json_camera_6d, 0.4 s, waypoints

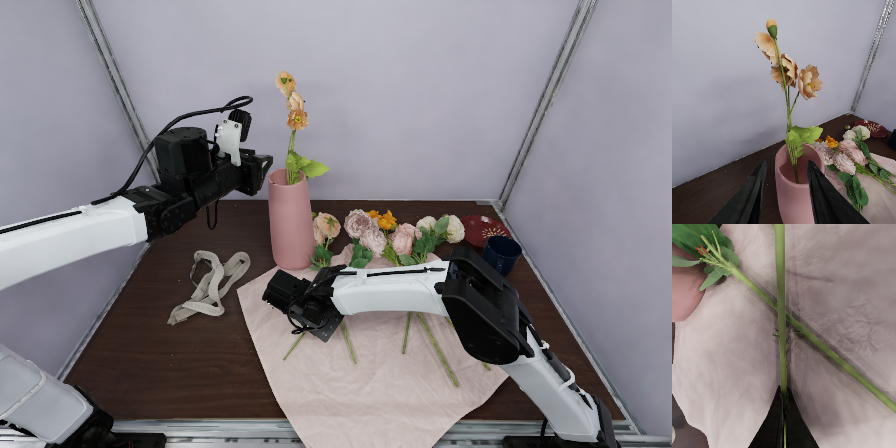R -48 219 744, -6 34 94, 80 58 -15, 3. L -157 -136 652, 43 -49 76, 89 35 -28, 40. Camera 667, 1 -77 -64
{"right": {"position": [-0.048, 0.219, 0.744], "rotation": [0.593, -0.745, 0.306, 0.803, 0.576, -0.153], "gripper": 0.003}, "left": {"position": [-0.157, -0.136, 0.652], "rotation": [0.134, -0.799, -0.586, 0.893, 0.353, -0.278], "gripper": 0.040}}

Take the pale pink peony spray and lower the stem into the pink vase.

{"right": {"position": [-0.022, 0.160, 0.682], "rotation": [0.574, -0.814, 0.088, 0.813, 0.579, 0.053], "gripper": 0.000}, "left": {"position": [-0.148, -0.106, 0.583], "rotation": [0.103, -0.795, -0.598, 0.843, 0.389, -0.371], "gripper": 0.058}}
